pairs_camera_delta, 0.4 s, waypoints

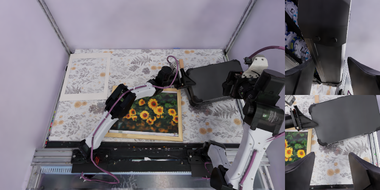R 358 -42 685, 5 -53 85, 100 5 -3, 61. L 280 -65 1000, 95 -14 28, 25 -20 -95, 57. Camera 954, -2 -50 -86

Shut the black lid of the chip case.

R: position x=+0 y=+0 z=+0 grip=-1 | L: position x=+0 y=+0 z=+0 rotation rx=+0.9 ry=-0.7 rz=-0.8 grip=-1
